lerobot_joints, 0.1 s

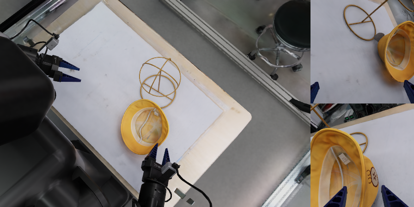R joints 18 -54 38 -95 -28 -26 -60, 256 -225 132, 80 48 -36, 29 -84 -46, 43. L joints -1 79 -63 -106 39 -29 45, 232 205 177, 56 -69 -45, -31 -68 66, 103. Camera 155 -277 1168, 20 18 -96, 69 -72 1
{"right_j1.pos": 18.1, "right_j2.pos": -53.6, "right_j3.pos": 38.1, "right_j4.pos": -95.1, "right_j5.pos": -27.7, "right_j6.pos": -26.3, "right_j7.pos": -59.6, "right_grip.pos": 42, "left_j1.pos": -0.9, "left_j2.pos": 79.1, "left_j3.pos": -62.7, "left_j4.pos": -106.1, "left_j5.pos": 39.5, "left_j6.pos": -28.7, "left_j7.pos": 44.7, "left_grip.pos": 100}

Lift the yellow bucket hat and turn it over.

{"right_j1.pos": 14.3, "right_j2.pos": -51.0, "right_j3.pos": 39.3, "right_j4.pos": -92.2, "right_j5.pos": -27.4, "right_j6.pos": -25.5, "right_j7.pos": -59.2, "right_grip.pos": 41, "left_j1.pos": -0.9, "left_j2.pos": 79.1, "left_j3.pos": -62.8, "left_j4.pos": -106.1, "left_j5.pos": 39.5, "left_j6.pos": -28.8, "left_j7.pos": 44.6, "left_grip.pos": 100}
